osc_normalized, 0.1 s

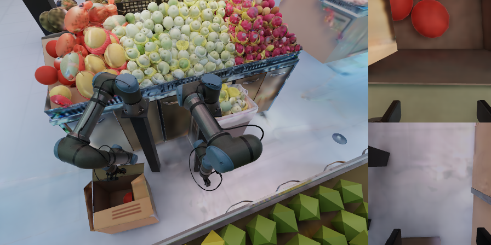R -338 -214 655, 0 -1 -100, -94 -33 0, 87. L -227 477 462, 9 2 -100, -16 99 0, 88. Camera -745 -70 1891, 59 -1 -80, -1 -100 0

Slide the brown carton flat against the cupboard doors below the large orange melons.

[0.000, 0.000, 0.000, 0.000, 0.000, 0.000, -1.00, 0.088, 0.006, 0.101, -0.015, 0.060, 0.001, -1.00]
